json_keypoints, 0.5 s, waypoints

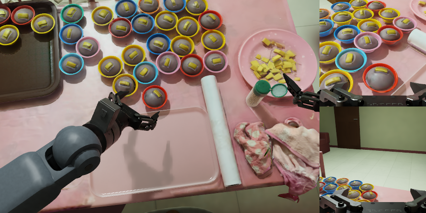R 420 -314 262, 92 29 -26, 30 -95 -1, 103. L 446 54 71, 56 -49 -67, -66 -75 0, 103. Camera 121 47 915, 34 -4 -94, -11 -99 0
{"right": {"points": [309.4, -348.3, 292.8, 401.8, -254.8, 262.5, 438.4, -372.5, 261.3]}, "left": {"points": [378.6, 112.7, 151.1, 405.3, 7.9, 70.4, 486.3, 100.8, 70.8]}}

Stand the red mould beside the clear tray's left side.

{"right": {"points": [310.3, -341.1, 292.3, 397.7, -247.4, 257.1, 438.3, -354.3, 259.1]}, "left": {"points": [385.3, 104.6, 138.1, 414.9, 2.4, 58.2, 490.6, 88.8, 58.3]}}
